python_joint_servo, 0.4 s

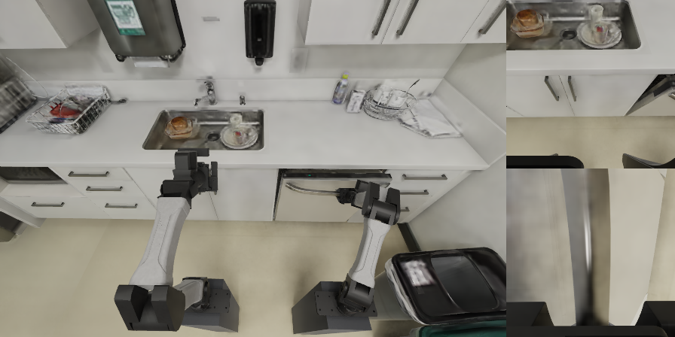R joints -22 148 84 17 -11 73, 539 -387 -129, 69 -7 -72, -73 -2 -69, 26. L joints 1 72 72 -41 1 1, 339 251 231, 76 -1 -65, -1 -100 0, 74. Camera -101 50 855, 64 3 -77, 2 -100 -2
right.servo_j([-0.377, 2.588, 1.459, 0.300, -0.190, 1.275])
right.gripper.move(0.026)
left.servo_j([0.014, 1.250, 1.263, -0.717, 0.020, 0.013])
left.gripper.move(0.074)

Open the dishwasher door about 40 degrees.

right.servo_j([-0.479, 2.521, 1.098, 0.499, -0.312, 1.191])
right.gripper.move(0.000)
